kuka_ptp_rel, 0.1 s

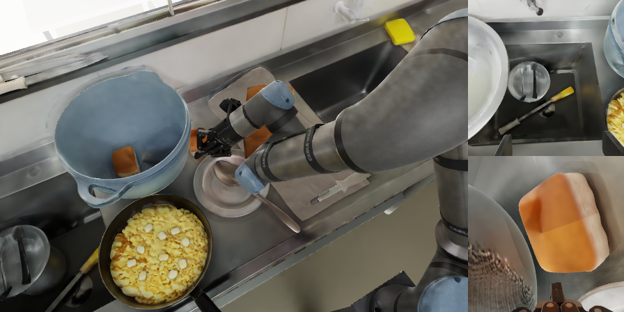R joints -70 -126 -114 3 124 62, 607 -119 48, 23 67 -70, -45 -56 -69, 1. L joints -45 -54 -110 -85 70 41, 379 407 432, 47 -1 -88, -1 -100 1, 88. Camera 152 5 798, 46 -24 -86, -47 -88 0

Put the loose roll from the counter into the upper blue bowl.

R: PTP_REL {A1 0.06, A2 -0.09, A3 -0.01, A4 0.14, A5 -0.03, A6 0.06}
R: GRIP(0.1)
